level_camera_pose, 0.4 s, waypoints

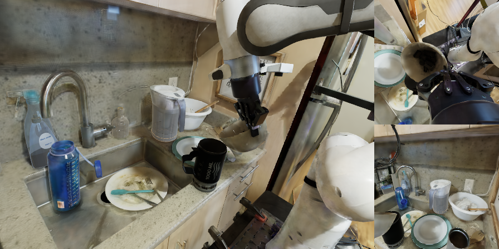R 226 235 511, 40 91 -5, 28 -17 -95, 5. Camera 687, 6 42 90, 99 -13 0
R557559378540591495528483405005

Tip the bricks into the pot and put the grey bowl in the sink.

R557557376542591498531484406000
